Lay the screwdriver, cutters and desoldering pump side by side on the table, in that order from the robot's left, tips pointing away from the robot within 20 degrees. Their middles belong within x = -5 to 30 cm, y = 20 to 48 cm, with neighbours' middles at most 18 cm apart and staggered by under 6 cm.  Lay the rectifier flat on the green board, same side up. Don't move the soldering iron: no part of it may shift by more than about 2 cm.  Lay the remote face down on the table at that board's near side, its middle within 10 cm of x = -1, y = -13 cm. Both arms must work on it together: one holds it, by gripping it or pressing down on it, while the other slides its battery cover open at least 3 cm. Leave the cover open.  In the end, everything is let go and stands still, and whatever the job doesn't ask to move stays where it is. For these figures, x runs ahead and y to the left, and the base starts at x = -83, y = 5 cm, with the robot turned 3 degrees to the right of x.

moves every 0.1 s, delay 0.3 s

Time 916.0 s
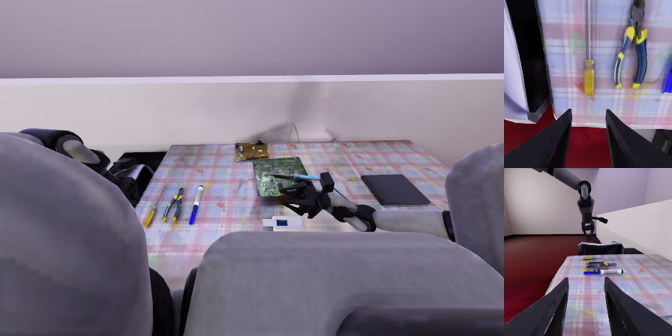C546 R524592308401483498499500600039e620547266 L402606310499600510600500504037e421507244

hold
hold
hold
hold
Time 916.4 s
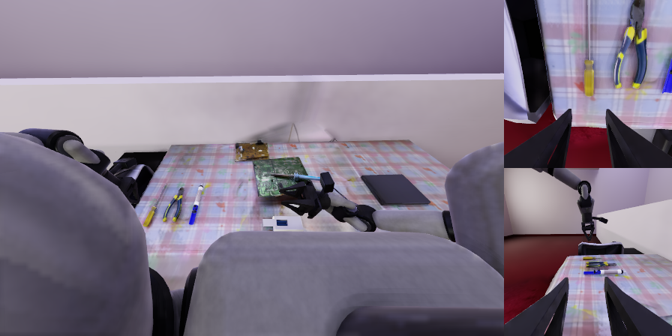C546 R524592308401483498499500600039e620547266 L402606310499600510600500504037e421507244

hold
hold
hold
hold
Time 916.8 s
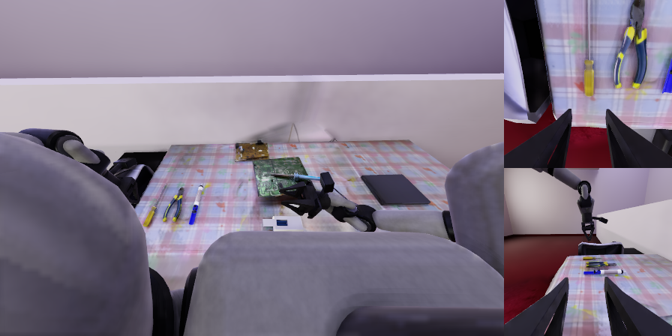C546 R524592308401483498499500600039e620547266 L402606310499600510600500504037e421507244

done
